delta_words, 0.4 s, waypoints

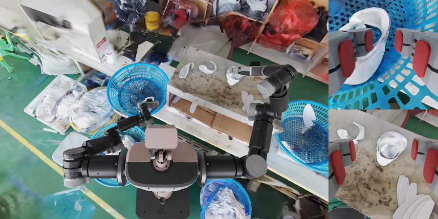R 454 832 710, 0 75 66, 100 0 0, 106. L -97 1343 785, 8 82 57, 100 -7 -5, 45. Camera 1028, 0 88 47, 100 0 0

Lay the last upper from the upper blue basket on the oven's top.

R up 3 tipaway 0 L right 2 down 24 away 6 tipaway 0 close 1
